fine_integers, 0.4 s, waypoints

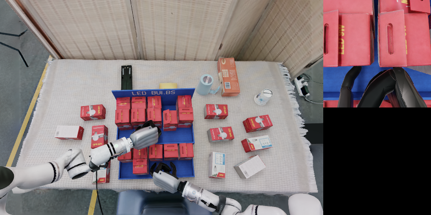R 294 -8 62, 50 1 -87, -3 100 -1, 59, tips -36 88 125, -48 137 137, -41 83 78, -53 81 63, -67 76 50. L 440 58 134, 42 1 -91, 2 -100 0, 58, tips 31 84 128, 50 131 142, 41 79 82, 51 81 63, 66 81 50. Camera 217 -2 872, 40 0 -92, -1 -100 0
29420,-815,6214,-373,26222,-2,5861,-3565,8830,12478,-4842,13716,13657,-4056,8271,7816,-5346,8096,6327,-6719,7604,5024,43997,5794,13393,-30636,-267,-6678,5825,3142,8375,12806,5045,13134,14178,4133,7851,8241,5115,8141,6339,6566,8089,5021

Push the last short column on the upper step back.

29627,-928,6203,-308,26220,-26,5597,-3593,8756,12545,-4841,13736,13659,-4057,8271,7817,-5345,8096,6326,-6718,7604,5022,42921,5787,14385,-30629,-356,-6784,5614,3166,8303,12872,5042,13207,14185,4133,7851,8241,5115,8140,6339,6566,8090,5020
